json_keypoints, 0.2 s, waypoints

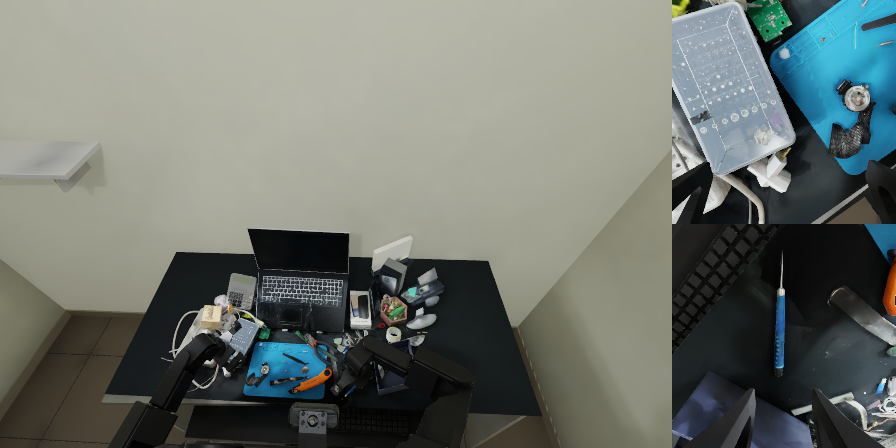R 325 -91 86, 2 -1 -100, 70 72 1, 35. L 379 351 128, 27 -22 -94, -59 -80 2, 99. Camera -55 -61 1257, 69 5 -72, 5 -100 -2
{"right": {"points": [322.7, -89.8, 205.7, 305.8, -110.4, 85.5, 344.6, -70.7, 86.0]}, "left": {"points": [345.9, 377.4, 240.1, 343.2, 303.2, 128.5, 414.0, 399.1, 126.7]}}

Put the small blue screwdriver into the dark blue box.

{"right": {"points": [321.4, -86.9, 170.9, 302.1, -106.9, 50.9, 341.4, -67.9, 50.9]}, "left": {"points": [345.5, 379.8, 243.5, 341.8, 307.9, 130.5, 413.6, 403.1, 130.5]}}
